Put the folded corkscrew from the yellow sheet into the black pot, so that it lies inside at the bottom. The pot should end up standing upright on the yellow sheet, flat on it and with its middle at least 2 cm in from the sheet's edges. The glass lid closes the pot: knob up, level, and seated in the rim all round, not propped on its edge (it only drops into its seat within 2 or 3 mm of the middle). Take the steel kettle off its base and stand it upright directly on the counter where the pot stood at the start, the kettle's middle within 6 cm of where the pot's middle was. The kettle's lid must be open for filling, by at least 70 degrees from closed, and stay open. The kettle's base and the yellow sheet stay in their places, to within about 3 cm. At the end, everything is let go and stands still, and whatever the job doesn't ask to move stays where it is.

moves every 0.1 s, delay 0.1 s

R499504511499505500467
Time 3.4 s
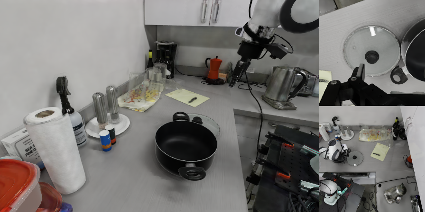C528 R574555393486599510440499420088e669446319

R498508521499510500467
R496517544498520500470
R494524564496528499480
R491531581495535498490
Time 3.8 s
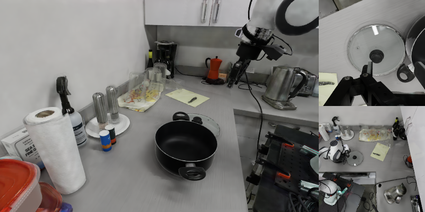C528 R575558400486598511429498430055e663445324

R488536592494539498500
R486540598494540497500
R485542600494541497500
R484542600494541497500
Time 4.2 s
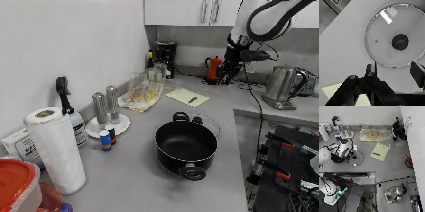C528 R574566425491599510407495463055e646444341

R484542601494542497500
R485541601494542498500
R486541600494542497500
R487540599494542497500
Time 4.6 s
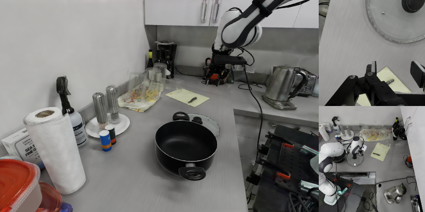C528 R571577452495600508400495504055e631451364

R486539598493542497500
R484542596493542498500
R482544595493543499500
R478551588494533499500
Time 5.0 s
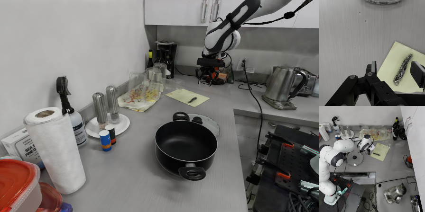C528 R570587478499600504410497544055e620467383

R475556581496523499500
R475552564497513499500
R477546549498508500500
R482529532498505500500
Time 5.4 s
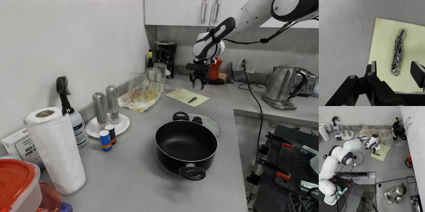C528 R565603496501600502420500559055e613486396

R487514520499503500500
R492502512499503500500
R495497508
R497496505498502500500
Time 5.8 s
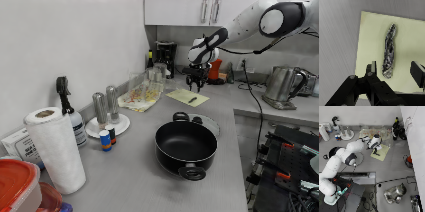C528 R562607500501600502420499560055e611495400

R498497503
R499499503
R499501503
R500502502
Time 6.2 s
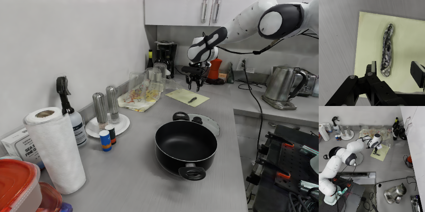C528 R562605501501600500421500561055e611497401

hold
hold
hold
hold
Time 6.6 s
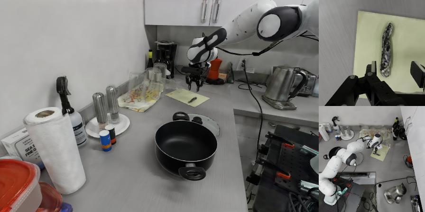C528 R562606502501600500421501561055e611498401

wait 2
R501499498
R501499498
R502508499500501501493
R503517500500501501493
R504531501500502501494
R504543502
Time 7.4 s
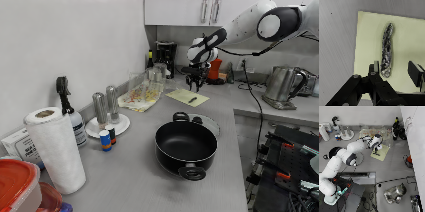C528 R562609501501600499422501562048e611500402

R501545503
R499543505
R496534506
R495526507
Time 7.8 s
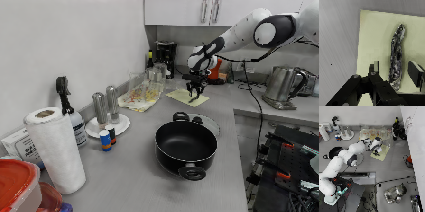C528 R564621500501600498422502563048e611505403

R494515508503500501500
R495508508503500501500
R495504507
R495502507
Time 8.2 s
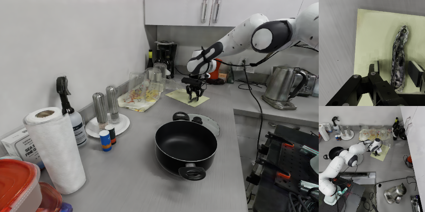C528 R564624500501600498422502563048e610508404

R496502506
R496503505
R497504504
R498504503
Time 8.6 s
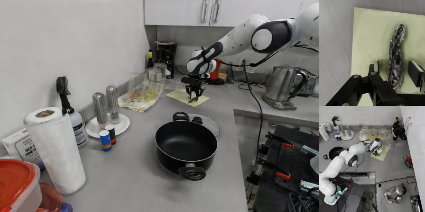C528 R563624502500600500422500563048e610508404

R498502501
hold
hold
hold
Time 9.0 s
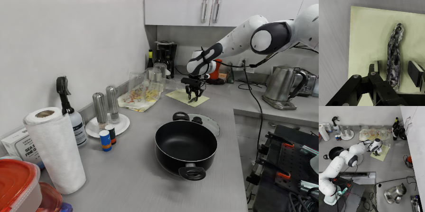C528 R563625502500600501422500563048e610509404

hold
R500500499500500500460
R500499500500500500460
R501500499500500500460
R502501498499500500465
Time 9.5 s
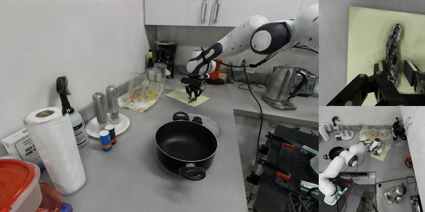C528 R562624502500600501422499563025e610509404

R502502498499500500475
R502502498499500500479
R502502498499500500479
R502502498499500500479
R502502498
R502502498
R502502498
R502502498
R503491495
R505480493
R507456486
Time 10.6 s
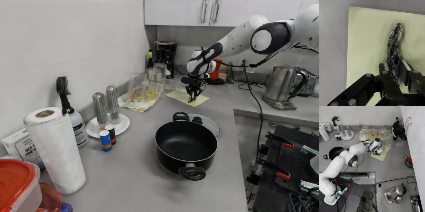C528 R563624502500600501423499563021e610507404

R509432480
R507412467
R505400453
R501407432499496499490
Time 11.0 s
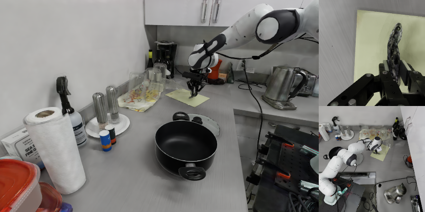C528 R563608499498600501423498563021e612494399

R499418417499493498490
R495440403499491498490
R492456397500490498490
R489473396501490499490
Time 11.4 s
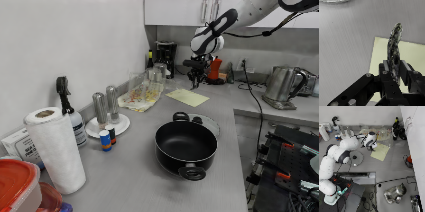C528 R558590477500600499417500556021e614473386

R487483397502490500490
R486488400502490501490
R486489403502490501490
R485488405502490501490
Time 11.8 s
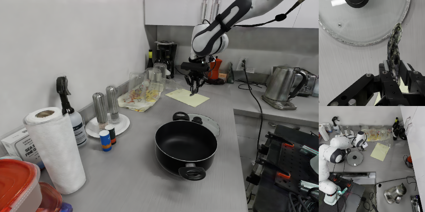C528 R550589447501600498411502546021e615461372

R484487407502490501490
R483487408503491501490
R483487409503491502490
R482488410503491502490
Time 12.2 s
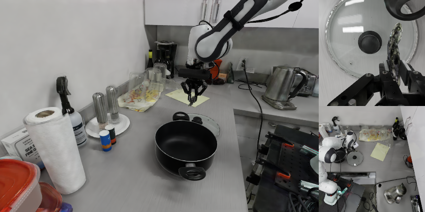C528 R542589419502600498407502536021e617455362

R482488412502491502490
R482489413502491502490
R481489415502491502490
R481490419502491502490
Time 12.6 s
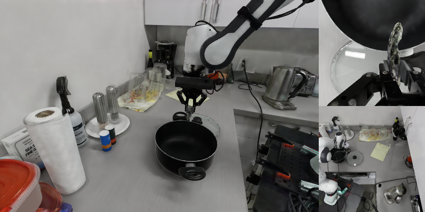C528 R534589391502600498403502526021e618452353

R481490423502491502490
R485491439502493502490
R489491454502495502490
R495491476502498502490
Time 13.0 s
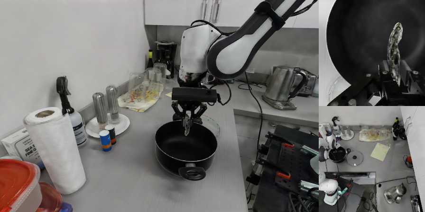C528 R528589368502600499401502516021e617451348

R499491493502500502490
R502491502502501502490
R502491504502501502490
R502491504502501502490
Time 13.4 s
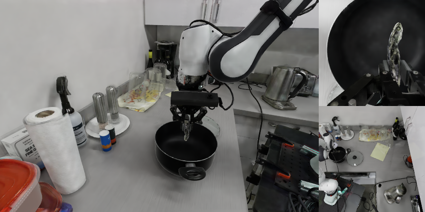C528 R527589365502600499401502515021e617451347

R502491504502501502490
R503492504
R503494503
R502497501
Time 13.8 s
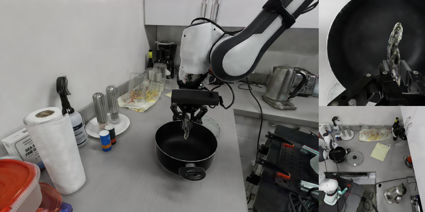C528 R527587366500600500401500516021e618450346

hold
hold
hold
hold
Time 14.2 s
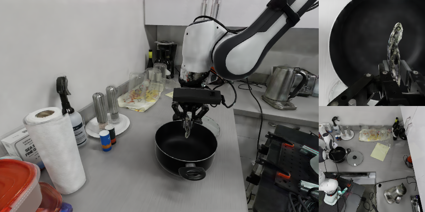C528 R528586366500600501401500516021e619450345

hold
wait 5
R499511500
R499521500
R499542500
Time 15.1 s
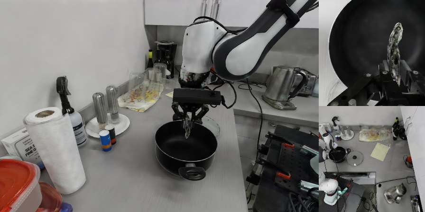C528 R527588366500600501401500516021e617451346

R499560500
R499574500
R499581500
R498572500
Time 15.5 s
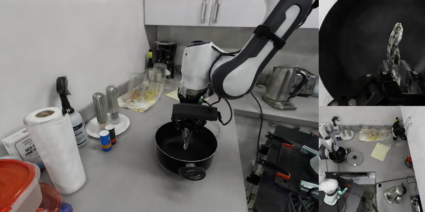C528 R528605366500600501401500516021e608457350

R495559501
R492542501
R491530502
R492517502
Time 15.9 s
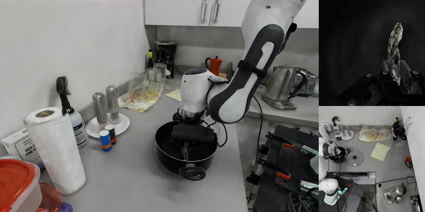C528 R529621366501600500401500516021e597465353

R493508502
R494502502
R495500501
R496499501
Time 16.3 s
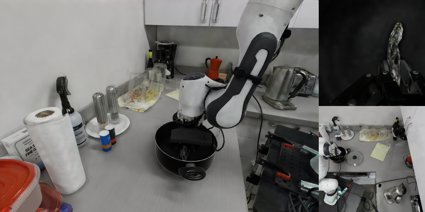C528 R528623366500600501401500516021e595467353

R497500501
R498500501
hold
hold
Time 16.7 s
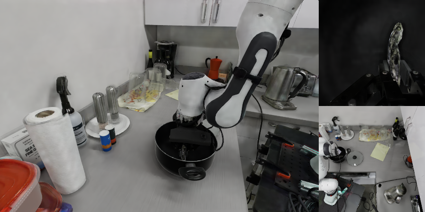C528 R527623366500600501401500516021e595468353

hold
hold
R501500500500500500524
R501500500500500500524
R501500500500500500524
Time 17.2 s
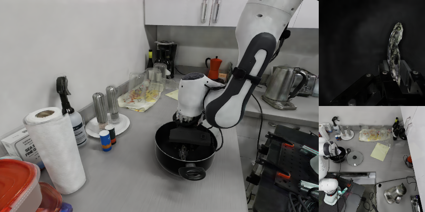C528 R527623366500600501401500516029e595468353

R500500500500500500516
R500500500500500500506
hold
hold
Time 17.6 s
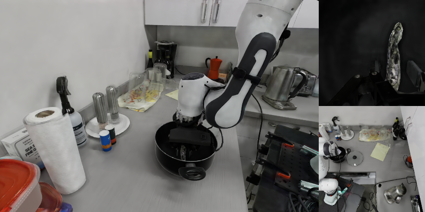C528 R527623366500600501401500516045e596467353

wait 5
R501489500
R501479500
R501456500
R502435499
R507415497
R513404494
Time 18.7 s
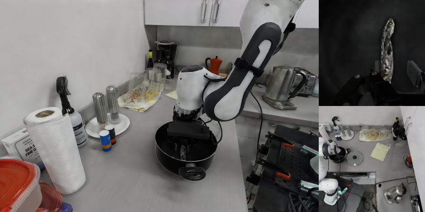C528 R525612368500600503401499517045e602461351

R540417488
R565436484497498500500
R585465482497498500500
R594486482497498500500
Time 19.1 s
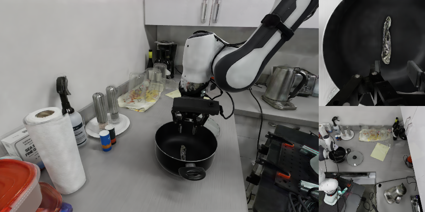C528 R534591366500600503402500518045e619450345

R582496485497498500500
R565499487498498502500
R541497492499498502500
R523496495499498503500
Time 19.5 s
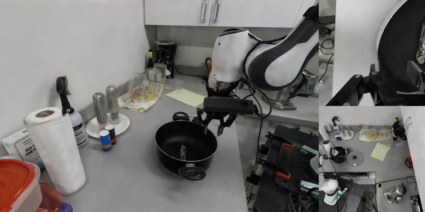C528 R554591362502600502402502518045e632445341

R512495497499498503500
R507496499499498502500
R505497499498498502500
R505498499498498502500
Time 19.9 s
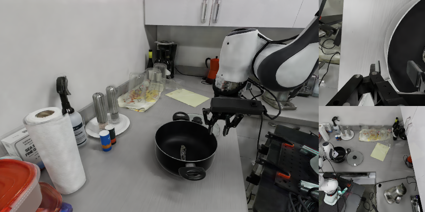C528 R556591362501600502402501518045e635444340

R504498499
R504498499
R502498499
hold
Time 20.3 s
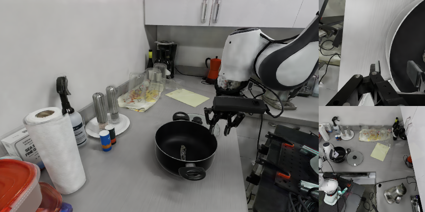C528 R557590362500600500401500516045e637444339

hold
hold
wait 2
R499514500
R499527500
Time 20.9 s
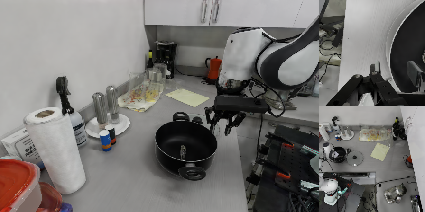C528 R557590362499600500401499516045e636444339

R500541500
R500552500
R499550501
R498543501
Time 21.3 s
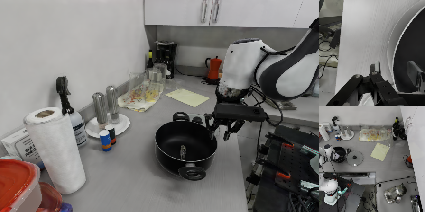C528 R558600361498600500401498515045e629446342

R496529502
R494517504
R494509505
R494506505
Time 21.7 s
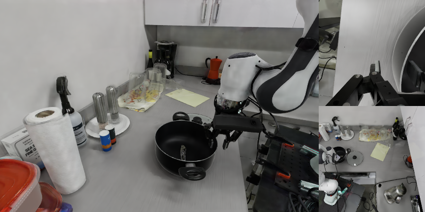C528 R558606360499600499401499514045e622449346

R496505505
R497505504
R498504502
R498503500
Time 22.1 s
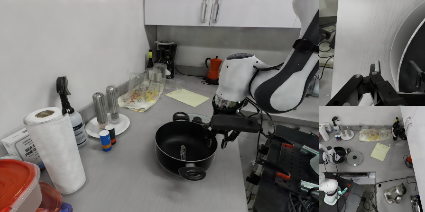C528 R557607362499600500401499516045e621449347

R499501498
R499500498
R500499498
hold
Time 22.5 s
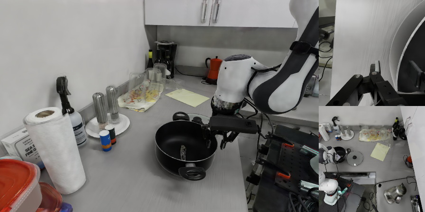C528 R557608362500600500401500516045e619450347

hold
hold
hold
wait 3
R501499500500500500460
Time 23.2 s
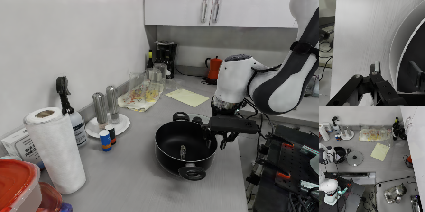C528 R557608362500600500401500516045e619450347

R501499500500500500460
R501499500500500500460
R501499500500500500468
R501499500500500500478
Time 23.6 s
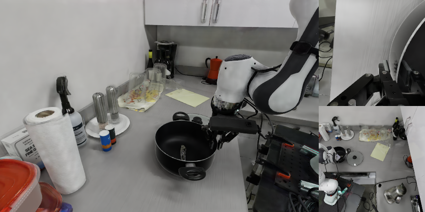C528 R557608362500600500401500516012e619450347

R501499500500500500488
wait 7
R501489500
R501478500
R502457504
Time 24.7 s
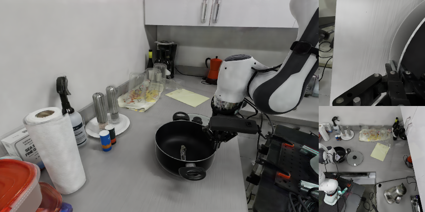C528 R557607362500600500401500516004e622449346

R502437508
R505428526
R506424544501499503496
R510440566501499505496
